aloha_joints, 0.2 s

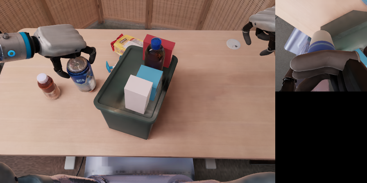R joints 82 -9 -18 -108 -117 20 63, 400 -326 410, -19 7 -98, 86 49 -13, 39, tips -27 92 114, -46 128 133, -46 75 91, -54 66 71, -70 67 55. L joints -61 -15 -3 -116 121 41 -44, 328 169 391, -17 -18 -97, 64 -77 3, 64, tips -3 84 128, 11 140 140, 18 75 88, 38 80 89, 57 85 83. Camera -1 -4 860, 48 1 -87, 3 -100 0
[-1.065, -0.257, -0.060, -2.030, 2.109, 0.723, -0.771, 0.64, -0.003, 0.084, 0.128, 0.011, 0.140, 0.140, 0.018, 0.075, 0.088, 0.038, 0.080, 0.089, 0.057, 0.085, 0.083, 1.433, -0.152, -0.323, -1.889, -2.047, 0.355, 1.104, 0.39, -0.027, 0.092, 0.114, -0.046, 0.128, 0.133, -0.046, 0.075, 0.091, -0.054, 0.066, 0.071, -0.070, 0.067, 0.055]

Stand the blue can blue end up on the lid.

[-1.158, -0.262, -0.101, -2.056, 2.134, 0.651, -0.845, 0.18, -0.003, 0.084, 0.128, 0.011, 0.140, 0.140, 0.018, 0.075, 0.088, 0.038, 0.080, 0.089, 0.057, 0.085, 0.083, 1.433, -0.152, -0.323, -1.889, -2.047, 0.355, 1.104, 0.44, -0.027, 0.093, 0.113, -0.046, 0.128, 0.133, -0.046, 0.075, 0.091, -0.054, 0.066, 0.071, -0.070, 0.067, 0.055]
